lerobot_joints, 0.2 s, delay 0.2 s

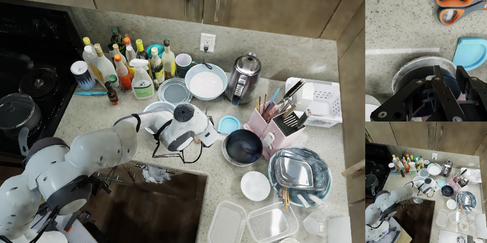R joints -13 39 -2 -89 -4 152 46, 777 -214 138, 37 -15 -92, 79 57 22, 26. Camera 325 -451 1223, 34 31 -89, 66 -75 -1
{"j1.pos": -13.3, "j2.pos": 39.0, "j3.pos": -1.9, "j4.pos": -88.8, "j5.pos": -3.6, "j6.pos": 152.1, "j7.pos": 46.2, "grip.pos": 30}

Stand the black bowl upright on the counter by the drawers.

{"j1.pos": -16.4, "j2.pos": 42.0, "j3.pos": -4.2, "j4.pos": -81.5, "j5.pos": -0.3, "j6.pos": 145.5, "j7.pos": 51.3, "grip.pos": 30}
